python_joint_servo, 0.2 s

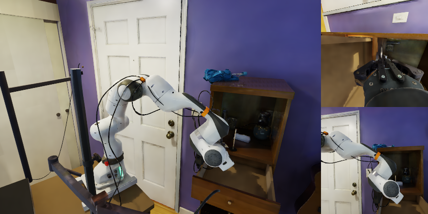R joints -72 24 7 -109 70 105 -43, 448 -454 -355, 84 41 -36, 31 20 93, 8. Camera -383 -922 184, 61 73 -31, 77 -64 0
arm.servo_j([-1.264, 0.420, 0.117, -1.910, 1.225, 1.834, -0.752])
arm.gripper.move(0.008)

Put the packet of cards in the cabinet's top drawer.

arm.servo_j([-1.272, 0.366, 0.090, -1.904, 1.187, 1.800, -0.657])
arm.gripper.move(0.000)
